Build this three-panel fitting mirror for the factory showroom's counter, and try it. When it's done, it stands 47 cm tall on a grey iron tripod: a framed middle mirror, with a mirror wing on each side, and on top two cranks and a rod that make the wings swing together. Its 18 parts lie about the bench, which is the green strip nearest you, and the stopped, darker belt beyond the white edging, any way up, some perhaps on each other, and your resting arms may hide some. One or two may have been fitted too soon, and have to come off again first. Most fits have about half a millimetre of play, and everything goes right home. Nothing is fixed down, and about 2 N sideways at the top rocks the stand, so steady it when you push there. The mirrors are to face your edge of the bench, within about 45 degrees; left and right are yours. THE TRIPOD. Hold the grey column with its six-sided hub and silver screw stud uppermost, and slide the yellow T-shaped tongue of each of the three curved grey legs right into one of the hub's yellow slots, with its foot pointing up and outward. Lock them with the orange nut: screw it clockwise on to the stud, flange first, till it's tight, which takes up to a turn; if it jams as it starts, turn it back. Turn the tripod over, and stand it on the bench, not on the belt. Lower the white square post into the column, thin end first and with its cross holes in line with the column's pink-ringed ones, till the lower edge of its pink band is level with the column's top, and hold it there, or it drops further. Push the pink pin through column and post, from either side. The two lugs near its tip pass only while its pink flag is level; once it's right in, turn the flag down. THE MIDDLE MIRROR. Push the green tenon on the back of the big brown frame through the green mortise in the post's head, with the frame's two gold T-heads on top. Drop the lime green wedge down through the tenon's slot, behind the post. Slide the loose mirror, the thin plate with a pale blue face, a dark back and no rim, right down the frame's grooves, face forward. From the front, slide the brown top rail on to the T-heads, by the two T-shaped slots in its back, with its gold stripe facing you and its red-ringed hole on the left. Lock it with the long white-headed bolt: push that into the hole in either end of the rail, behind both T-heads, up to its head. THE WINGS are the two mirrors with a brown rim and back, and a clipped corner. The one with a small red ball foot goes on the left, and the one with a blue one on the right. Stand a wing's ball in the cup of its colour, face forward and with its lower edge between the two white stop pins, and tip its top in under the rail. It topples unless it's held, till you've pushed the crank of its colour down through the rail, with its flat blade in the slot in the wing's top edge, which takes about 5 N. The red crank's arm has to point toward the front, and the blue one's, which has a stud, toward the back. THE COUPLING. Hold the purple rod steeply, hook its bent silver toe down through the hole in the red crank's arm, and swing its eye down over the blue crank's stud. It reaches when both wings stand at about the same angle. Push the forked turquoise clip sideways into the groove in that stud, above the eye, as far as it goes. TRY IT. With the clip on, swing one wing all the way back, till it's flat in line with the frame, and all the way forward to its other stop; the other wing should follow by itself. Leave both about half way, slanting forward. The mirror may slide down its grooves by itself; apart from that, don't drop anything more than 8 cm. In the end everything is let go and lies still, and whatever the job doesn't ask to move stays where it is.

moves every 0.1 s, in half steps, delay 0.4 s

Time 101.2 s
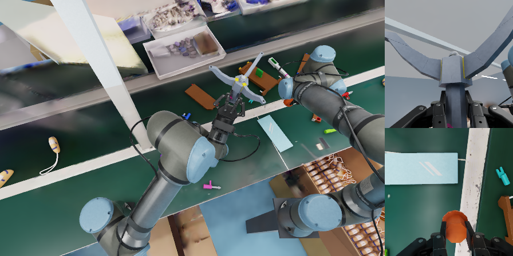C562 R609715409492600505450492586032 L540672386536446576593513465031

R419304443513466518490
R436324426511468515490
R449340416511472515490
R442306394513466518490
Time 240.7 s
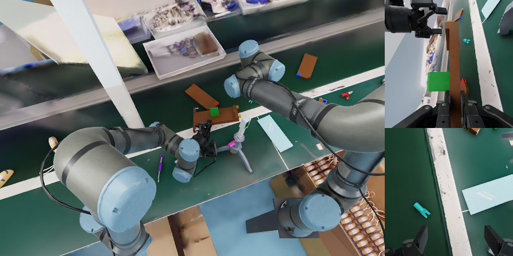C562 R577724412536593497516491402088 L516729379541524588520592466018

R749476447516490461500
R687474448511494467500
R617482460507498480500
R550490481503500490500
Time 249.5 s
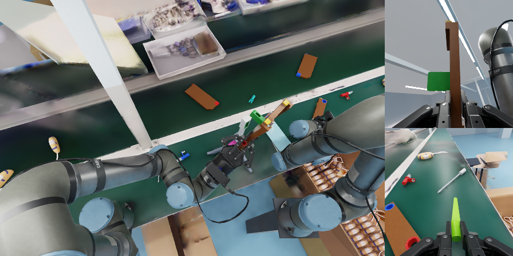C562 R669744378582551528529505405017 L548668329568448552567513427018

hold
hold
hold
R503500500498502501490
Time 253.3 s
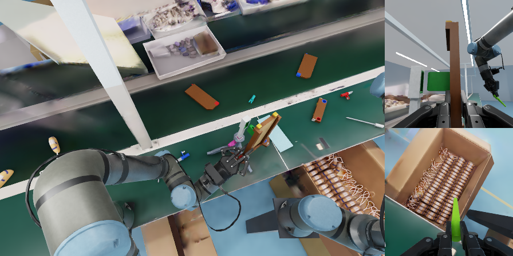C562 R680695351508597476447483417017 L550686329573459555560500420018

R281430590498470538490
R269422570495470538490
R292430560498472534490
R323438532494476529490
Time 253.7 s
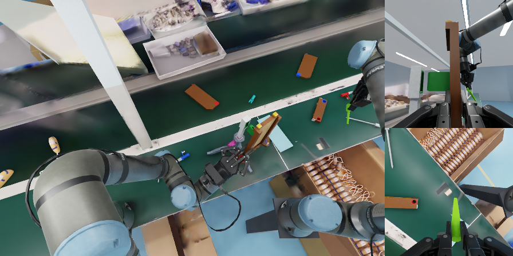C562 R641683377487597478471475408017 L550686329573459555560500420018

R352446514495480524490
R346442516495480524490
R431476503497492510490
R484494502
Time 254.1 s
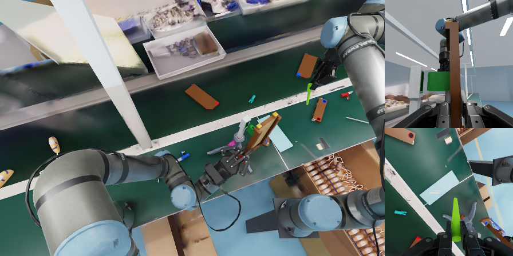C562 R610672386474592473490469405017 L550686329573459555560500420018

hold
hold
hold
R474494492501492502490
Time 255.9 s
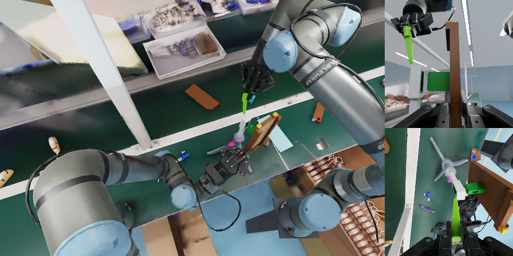C562 R541650358474589462559484421017 L550686329573459555560500420018

L493504510
L491502511
L491502511
L491500511
L491500511
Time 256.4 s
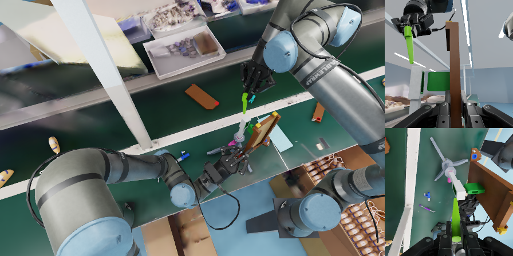C562 R541650358474589462559484421017 L549686330573458553559499419018

L488500514
L487500517
L486502518
L487500517
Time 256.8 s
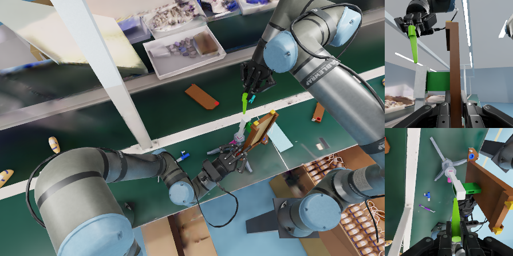C562 R541650358474589462559484421017 L548686333573458553559499419018

L488500514
L489500513
L491500509
L491500509
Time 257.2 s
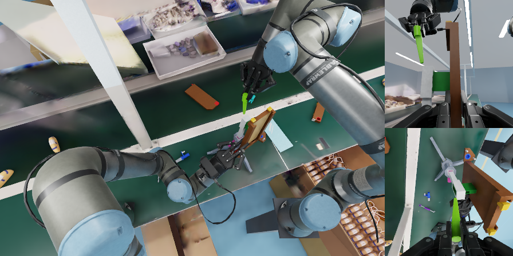C562 R541650358474589462559484421017 L546686336573458553559499419018

L493500508
L493500510
L494500509
L493500508
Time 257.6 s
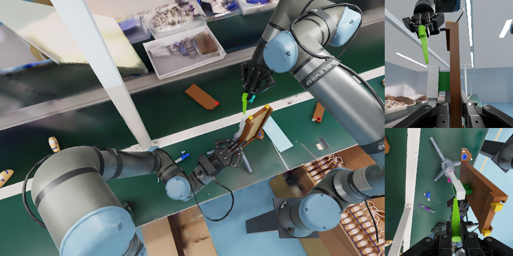C562 R541650358474589462559484421017 L544686337573458553559499419018

L495500506
L494500505
L495500506
L495500506
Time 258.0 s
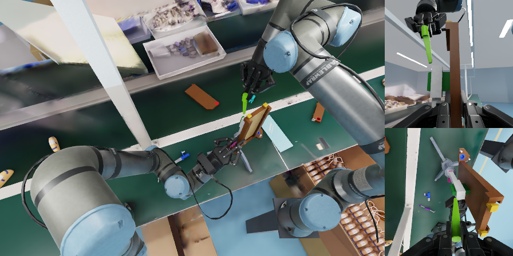C562 R541650358474589462559484421017 L543686339573458553559499419018

L496500505
L495500504
L495500504
L495500504
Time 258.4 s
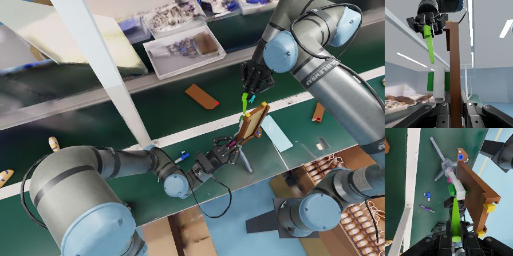C562 R541650358474589462559484421017 L542686340573458553559499419018

L496500505
L496500505
L496500505
L495500504
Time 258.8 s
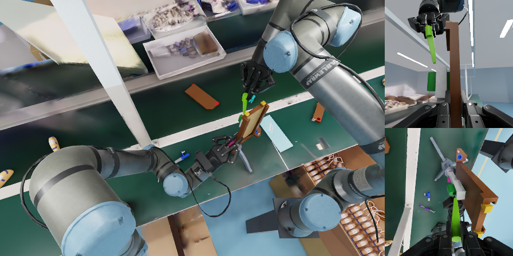C562 R541650358474589462559484421017 L542686341573458553559499419018

L495500504
hold
hold
hold
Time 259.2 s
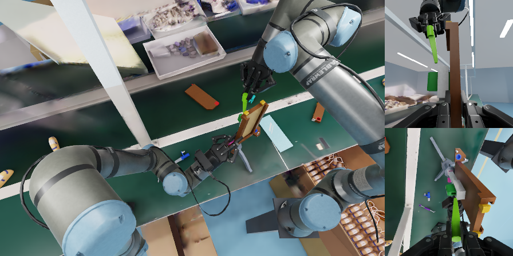C562 R541650358474589462559484421017 L541686341573458553559499419018

hold
R500500500501502502490
R500502503501504502490
R500504503
R500508503
R500508500
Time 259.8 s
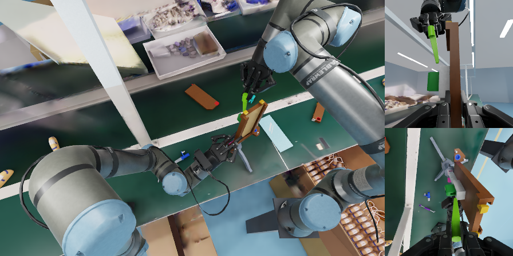C562 R541650358473589463559484421017 L541686342573458553559499419018

R500508500
R500506500
R500506500
hold
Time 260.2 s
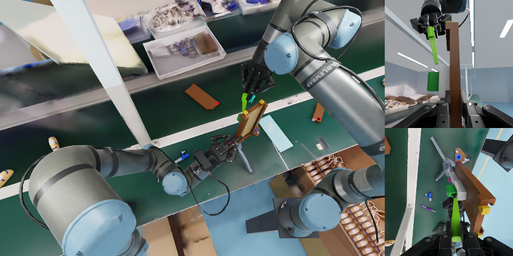C562 R541651359472589463558485420017 L541686342573458553559499419018

R500504500
R500504500
R500506500
R500506500
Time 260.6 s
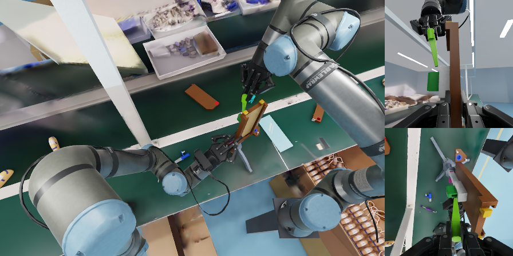C562 R541652358472589463558485420017 L541686342573458553559499419018

R500506500
R500506500
R500506500
R500504500
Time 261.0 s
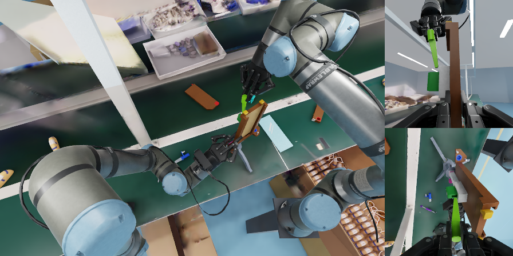C562 R541653358472589463558485420017 L541686342573458553559499419018

hold
hold
hold
hold
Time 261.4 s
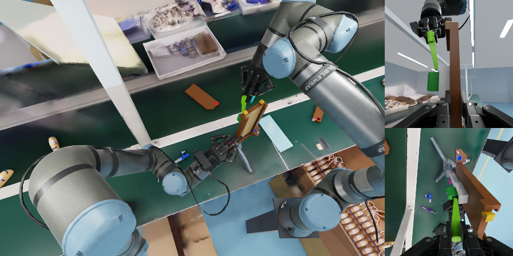C562 R541654358472589463558485420017 L541686342573458553559499419018

R500502500
hold
R500506500
R499508498
R500510497
R502506499
R500506500
R500508500
R500510500
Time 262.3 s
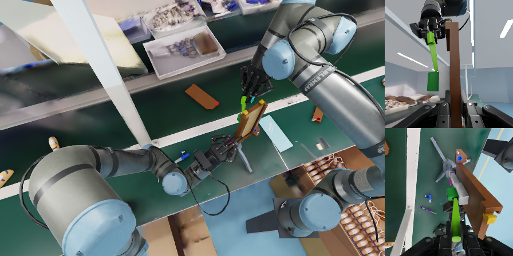C562 R541655358472589463558485420017 L541686342573458553559499419018

R500508500
R500506500
R500506500
R502506499
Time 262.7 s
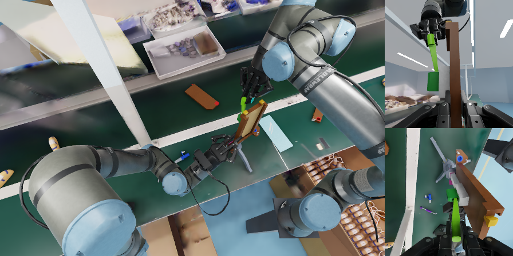C562 R541656358472589463558485420017 L541686342573458553559499419018

R500506500
R500506500
R500506500
R502508499
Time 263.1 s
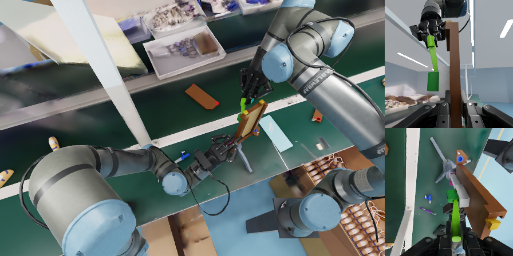C562 R541657358472589463558485420017 L541686342573458553559499419018

R500506500
R500506500
R500504500
R500504500
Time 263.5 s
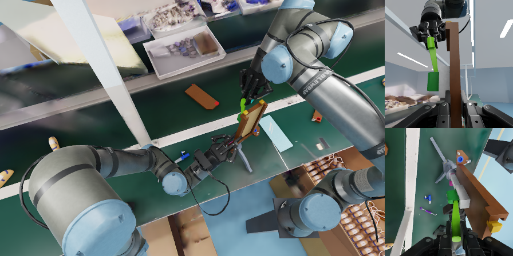C562 R541658358472589463558485420017 L541686342573458553559499419018

hold
hold
hold
R500502500502500499514
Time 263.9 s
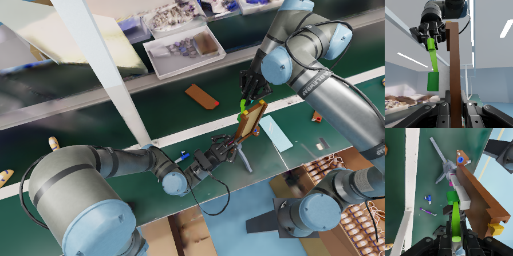C562 R541659358472589463558485420017 L541686342573458553559499419018

R500502500502500499514
R500502500502500499514
R500500500500500500507
hold
hold
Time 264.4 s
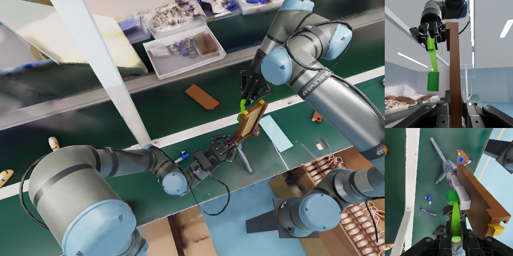C562 R541659358473589464558485420024 L541686342573458553559499419018

hold
hold
hold
hold
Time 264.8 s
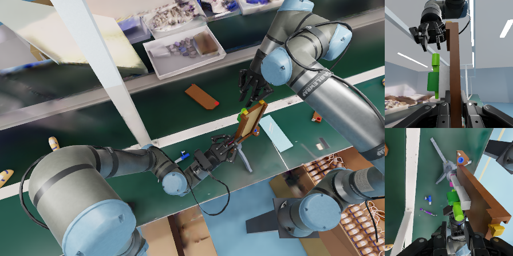C562 R541659358473589464558485420030 L541686342573458553559499419018

hold
R504490505
R506478508
R509470513
R508474511
R507480510
R506484508
R504490505
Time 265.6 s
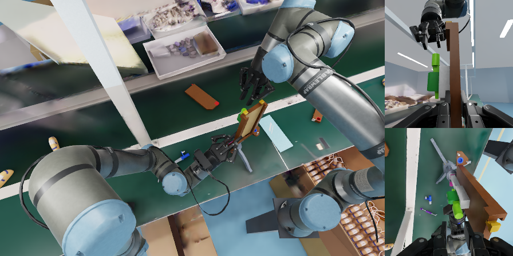C562 R541656359472589464558485420030 L541686342573458553559499419018

R502496503
hold
hold
R500500500500500500540
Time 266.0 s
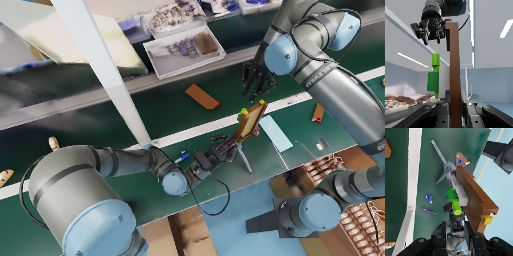C562 R543653360472589464558485420030 L541686342573458553559499419018

R500500500500500500540
R500500500500500500540
R500500500500500500540
R500500500500500500531
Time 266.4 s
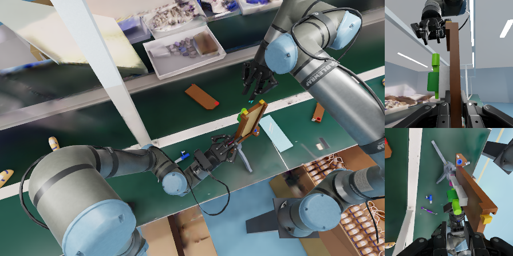C562 R543653361473589464558485420031 L541686342573458553559499419018

R500500500500500500518
R500500500500500500505
hold
hold
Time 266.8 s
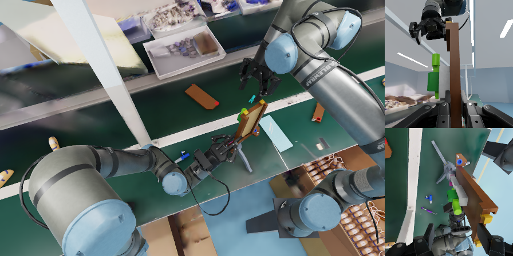C562 R543653361473589464558485420083 L541686342573458553559499419018

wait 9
R503500500499504498500
R510500503495512494500
R520500507490524490500
R533500511485536483500
R542502514482548479500
R549500513480556475500
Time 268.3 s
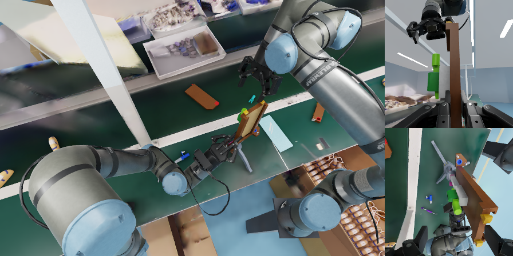C562 R543653361473589464556484418088 L541686342573458553559499419018

R555500514476562473500
R557498513474564472500
R555498512474566472500
R556498509476562470500
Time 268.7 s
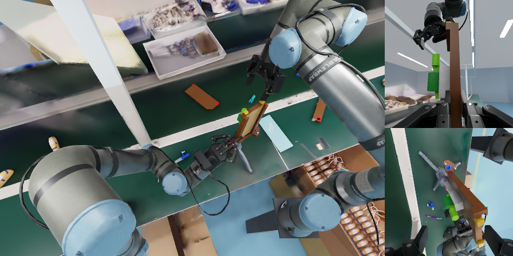C562 R550653363473589462529470409088 L541686342573458553559499419018

R553498508477560472500
R548498505480552475500
R540500503483546480500
R531500502487534485500
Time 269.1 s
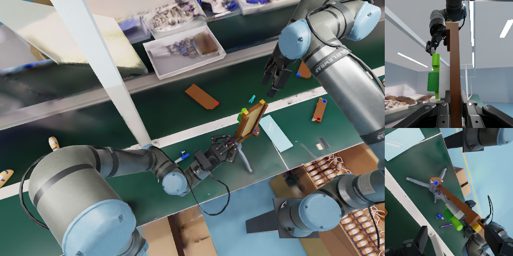C562 R560653365473587459486454412088 L541686342573458553559499419018

R520498503490522490500
R508498501495510496500
hold
hold
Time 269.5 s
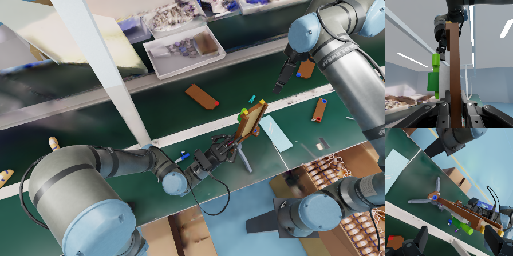C562 R568652365472586457455449427088 L541686342573458553559499419018

hold
hold
R502528513498502494500
R515600541490510475500
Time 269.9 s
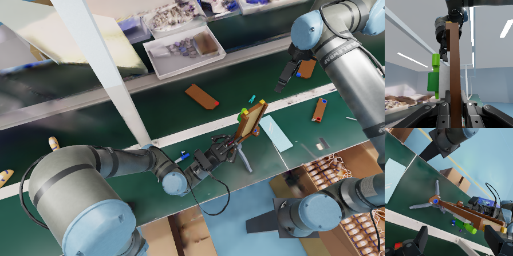C562 R569652366472585456451448430088 L541686342573458553559499419018

R537702575480518448500
R564788584471524427500
R549708553481516447500
R568722535482516441500
R586740516483516433500
R578716512484514440500
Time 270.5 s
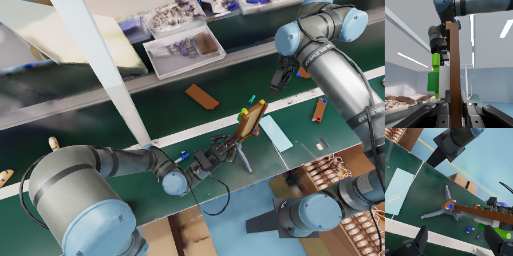C562 R574681376490586449432457441088 L541686342573458553559499419018

R579682492490510448500
R574650483494506455500
R578654478493506453500
R538570487496502478500
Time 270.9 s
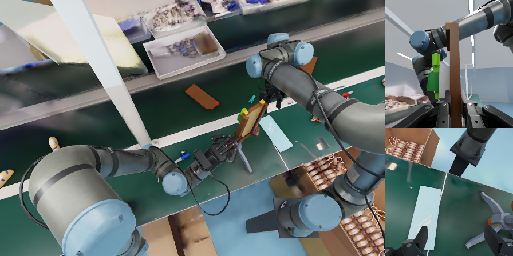C562 R589724381517578440414481452088 L541686342573458553559499419018

R509518496498500494500
hold
hold
hold
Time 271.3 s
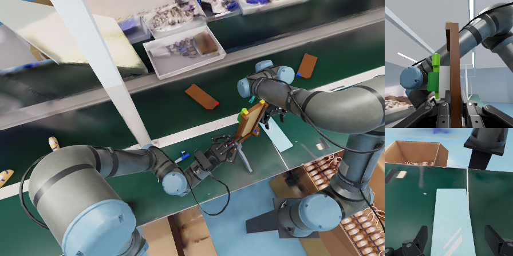C562 R599745378532571437411500455088 L541686342573458553559499419018

R504512495
R505522489
R506526488
R506524488
R506524488
R506526488
R506524488
